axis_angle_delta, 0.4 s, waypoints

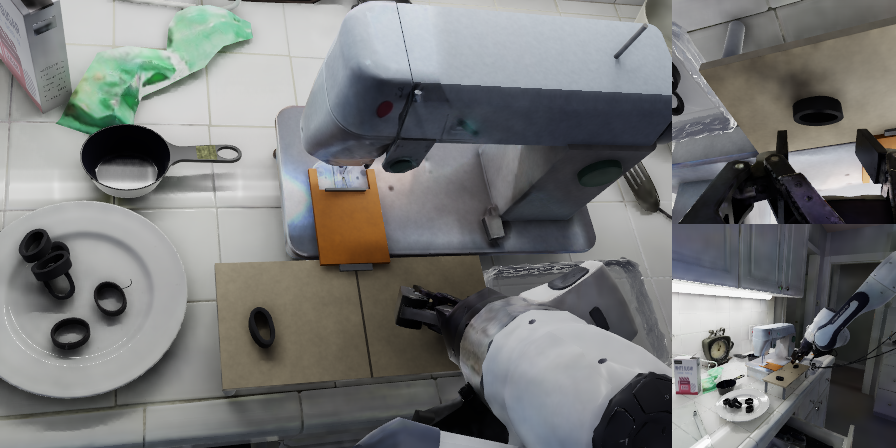R 651 -92 111, 52 -13 -85, 24 97 0, 54. Camera 457 198 709, 41 -27 -87, -12 -96 25

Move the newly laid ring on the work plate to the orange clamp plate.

position: -0.1 0.0 -2.0; rotation: -0.28 0.35 0.89 1.3
